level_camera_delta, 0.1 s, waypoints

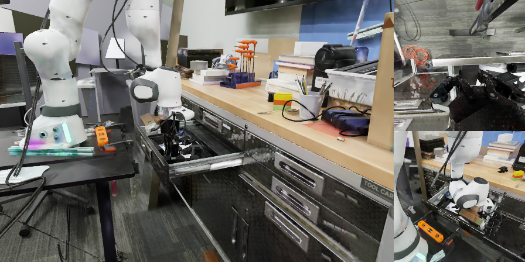R -99 444 994, -1 100 0, -33 0 95, 44. Camera 257, 0 31 95, 100 0 0

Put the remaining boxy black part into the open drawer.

R506506502500499499511
